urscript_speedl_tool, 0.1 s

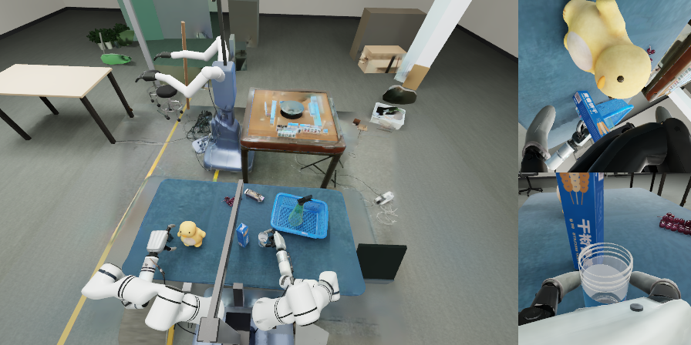R 48 1224 499, -90 33 28, 30 0 95, 51, tips 0 90 128, -13 130 155, -14 80 84, -31 80 76, -48 86 70. L -431 1084 444, 59 66 46, -13 -49 86, 100, tips 20 64 143, 30 158 144, 27 79 93, 41 82 81, 57 89 63. Camera 1304, 1 77 64, 100 -2 0

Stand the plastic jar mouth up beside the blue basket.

speedl(in_tool([-0.007, 0.003, 0.004, 0.00, 0.00, 0.00]), a=5) # right
rq_move(227) # right
set_thumb([0.000, 0.000, 0.000]) # right
set_index([0.000, 0.000, 0.000]) # right
set_middle([0.000, 0.000, 0.000]) # right
set_ring([0.000, 0.000, 0.000]) # right
set_little([0.000, 0.000, 0.000]) # right
speedl(in_tool([0.000, 0.000, 0.000, 0.00, 0.00, 0.00]), a=5) # left
rq_move(0) # left
set_thumb([0.000, 0.000, 0.000]) # left
set_index([0.000, 0.000, 0.000]) # left
set_middle([0.000, 0.000, 0.000]) # left
set_ring([0.000, 0.000, 0.000]) # left
set_little([0.000, 0.000, 0.000]) # left
